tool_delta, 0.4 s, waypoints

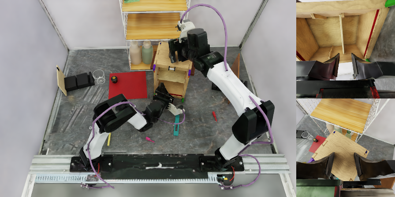R 116 666 629, -34 45 82, 92 -1 39, 69. L 55 858 557, 47 9 88, -5 100 -8, 39. Camera 955, -2 87 50, 100 3 0

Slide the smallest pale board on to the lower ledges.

R488499502501495500501 L500494493500499499501
